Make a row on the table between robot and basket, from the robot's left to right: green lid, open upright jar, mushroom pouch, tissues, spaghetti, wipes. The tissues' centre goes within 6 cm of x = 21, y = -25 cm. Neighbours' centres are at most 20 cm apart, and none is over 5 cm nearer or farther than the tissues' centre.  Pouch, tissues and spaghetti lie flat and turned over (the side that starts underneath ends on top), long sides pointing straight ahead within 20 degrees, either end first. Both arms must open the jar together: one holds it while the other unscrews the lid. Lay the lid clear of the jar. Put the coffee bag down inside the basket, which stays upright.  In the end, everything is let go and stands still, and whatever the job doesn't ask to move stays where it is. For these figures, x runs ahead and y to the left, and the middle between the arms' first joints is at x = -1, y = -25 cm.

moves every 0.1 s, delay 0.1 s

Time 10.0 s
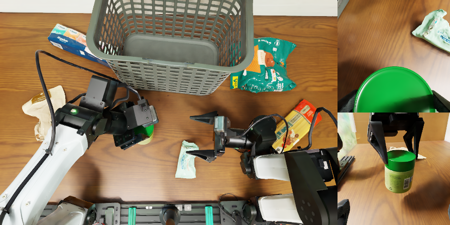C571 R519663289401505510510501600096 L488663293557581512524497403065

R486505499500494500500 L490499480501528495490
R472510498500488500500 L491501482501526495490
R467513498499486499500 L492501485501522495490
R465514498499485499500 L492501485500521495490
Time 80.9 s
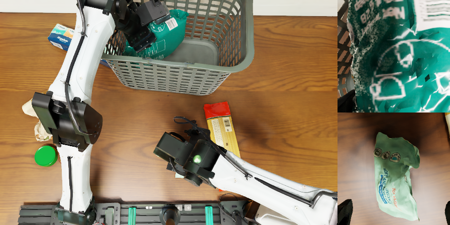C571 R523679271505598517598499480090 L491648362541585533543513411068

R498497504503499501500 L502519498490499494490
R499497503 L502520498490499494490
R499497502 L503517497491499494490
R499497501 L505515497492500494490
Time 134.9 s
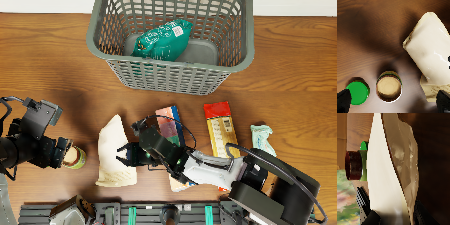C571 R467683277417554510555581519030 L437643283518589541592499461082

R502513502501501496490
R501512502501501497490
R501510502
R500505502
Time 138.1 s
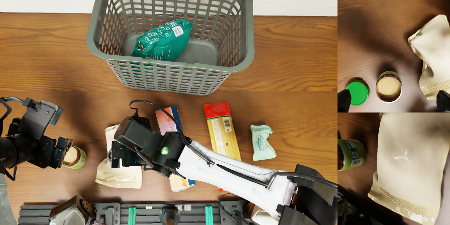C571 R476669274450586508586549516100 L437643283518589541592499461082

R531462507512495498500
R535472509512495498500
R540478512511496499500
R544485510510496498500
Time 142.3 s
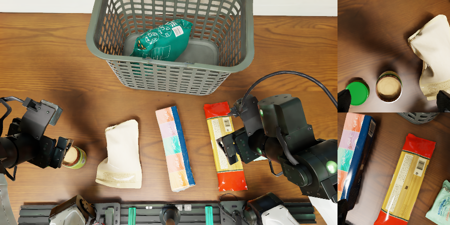C571 R548644286479588542588499547100 L437643283518589541592499461082

done
